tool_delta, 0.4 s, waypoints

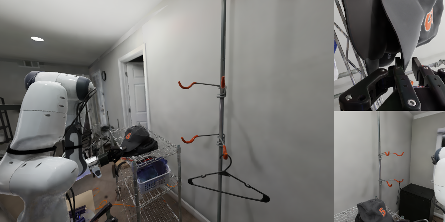R -312 384 775, 77 -13 63, 8 -95 -29, 22. Camera 444, -1 15 99, 100 4 0

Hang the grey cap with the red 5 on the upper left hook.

R502516503500500500479
